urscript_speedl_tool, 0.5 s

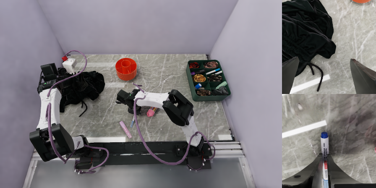R -19 937 410, 11 93 34, 97 -2 -25, 10. L -331 739 502, 32 60 74, 94 -12 -31, 86. Camera 956, 2 86 50, 100 -2 0

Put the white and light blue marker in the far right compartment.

speedl(in_tool([0.016, -0.003, -0.037, 0.00, 0.00, 0.00]), a=5) # right
rq_move(255) # right
speedl(in_tool([0.000, 0.000, 0.000, 0.00, 0.00, 0.00]), a=5) # left
rq_move(0) # left
